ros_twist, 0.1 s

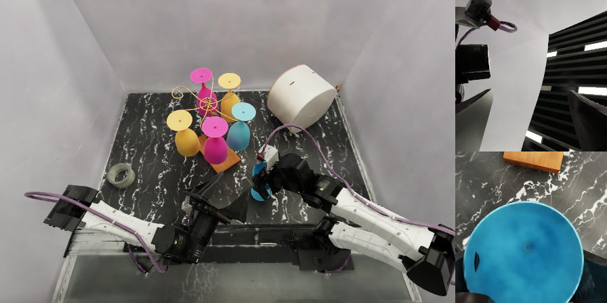R 187 -95 134, 53 60 -60, 74 -67 -1, 79. L 79 11 343, 89 -44 12, 25 68 69, 88. Camera -125 10 852, 51 2 -86, 0 -100 -3

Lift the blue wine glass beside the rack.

right_twist: {linear: {x: -0.009, y: -0.013, z: 0.161}, angular: {x: 0.43, y: 0.25, z: -0.70}}
right_gripper: {position: 0.073}
left_twist: {linear: {x: 0.000, y: 0.000, z: 0.000}, angular: {x: 0.00, y: 0.00, z: 0.00}}
left_gripper: {position: 0.088}
